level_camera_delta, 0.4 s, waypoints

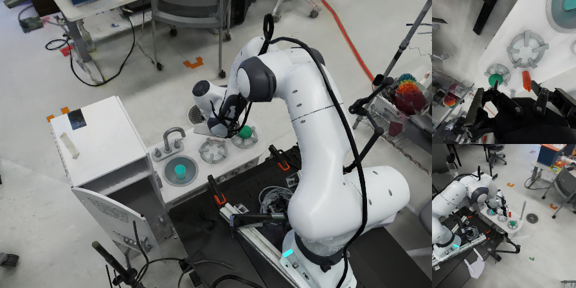R 36 1109 843, 25 95 19, -93 18 32, 87. Camera 1240, 0 82 57, 100 0 0

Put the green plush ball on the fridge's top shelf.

R560505525510519488501
